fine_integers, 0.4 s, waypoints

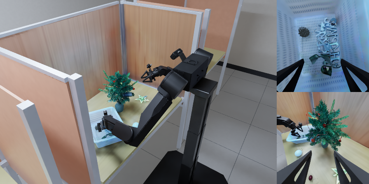R 440 -145 312, 61 69 -39, 75 -66 0, 60. L 453 292 86, 34 -27 -90, -60 -80 2, 99. Camera -400 1078 1197, 49 -67 -56, -81 -59 0
44045,-14486,31174,-20895,-9422,-13872,5991,45346,29172,8599,27707,-9181,6226,9950

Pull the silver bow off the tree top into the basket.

44055,-14470,31154,-20896,-9421,-13887,6018,44719,29785,8997,27719,-9254,6259,10000
